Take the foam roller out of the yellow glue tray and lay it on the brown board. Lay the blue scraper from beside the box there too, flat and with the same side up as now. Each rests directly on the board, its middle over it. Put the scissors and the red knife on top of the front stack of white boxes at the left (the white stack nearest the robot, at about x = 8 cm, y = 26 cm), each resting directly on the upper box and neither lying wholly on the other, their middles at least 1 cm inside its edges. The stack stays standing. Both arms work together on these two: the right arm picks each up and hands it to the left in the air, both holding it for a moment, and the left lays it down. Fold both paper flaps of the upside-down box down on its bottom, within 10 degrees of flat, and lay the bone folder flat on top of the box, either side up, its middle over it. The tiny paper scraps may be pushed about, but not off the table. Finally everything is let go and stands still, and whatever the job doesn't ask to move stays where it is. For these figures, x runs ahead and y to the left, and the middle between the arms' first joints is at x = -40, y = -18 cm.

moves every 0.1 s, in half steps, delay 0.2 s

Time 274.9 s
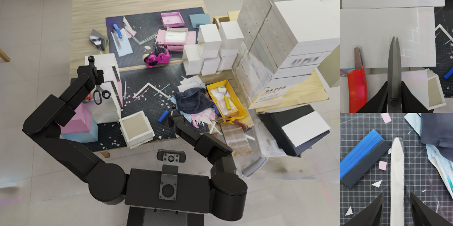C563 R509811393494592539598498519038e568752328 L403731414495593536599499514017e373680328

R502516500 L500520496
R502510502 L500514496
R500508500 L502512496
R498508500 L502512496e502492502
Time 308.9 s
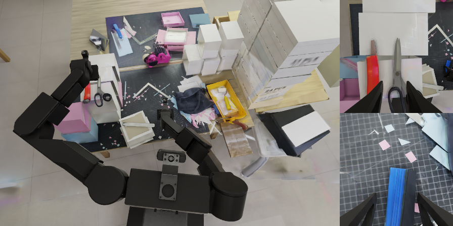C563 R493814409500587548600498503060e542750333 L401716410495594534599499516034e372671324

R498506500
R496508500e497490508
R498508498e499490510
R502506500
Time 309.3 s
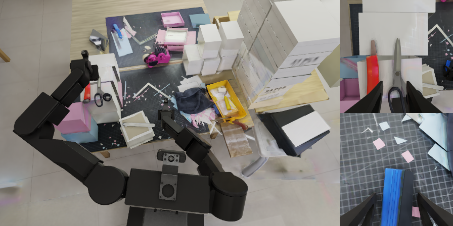C563 R494815409500588548600500501060e542749334 L401716410495594534599499516034e372671324

R504506498
R504506498
R504506498498498498488
R504506498498498498488
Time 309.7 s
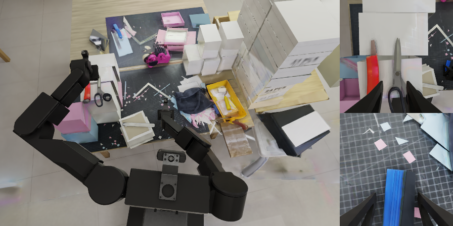C563 R494815409500587549600499502060e542748334 L401716410495594534599499516034e372671324

R508506499498500498493
R510504499
R508504499
R506504499
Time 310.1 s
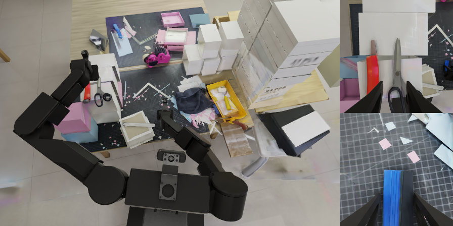C563 R492815409498587549600500504048e542748335 L401716410495594534599499516034e372671324

R506504499500500498491
R506504499500500498491
R508504499500502498495
R508504499
R508504501
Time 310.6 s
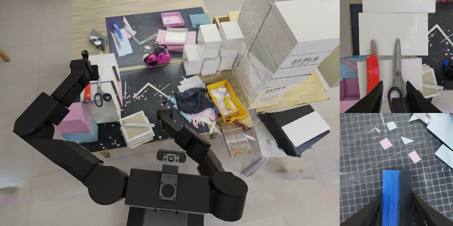C563 R492815409498587548600499504044e541748335 L401716410495594534599499516034e372671324

R508504501
R508490499500500500506
R508476499
R504454502
R491432509
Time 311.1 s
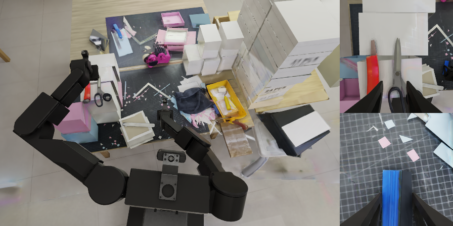C563 R494815408500589546600499502044e543748335 L401716410495594534599499516034e372671324

R475422512509494505500
R463416516511492507500
R468428517511494505500
R473442515509494505500
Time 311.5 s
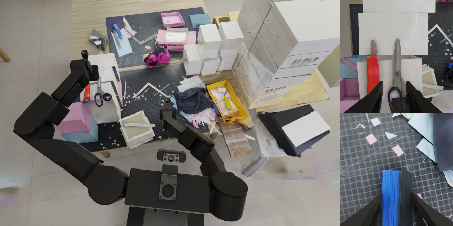C563 R497808407502590544600497501044e547748335 L401716410495594534599499516034e372671324

R477460510509494505500
R479466512509494505500
R479470510506494503500
R479472510506496503500
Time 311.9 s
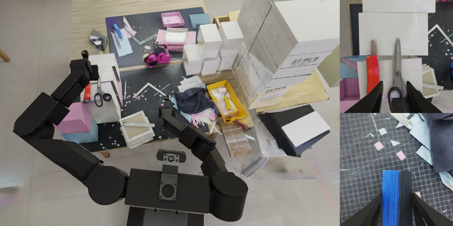C563 R496805407502590544600498501044e548746336 L401716410495594534599499516034e372671324

R479470512508496503500
R479470510508496503500
R479474508506496503500
R486484505
R494494503
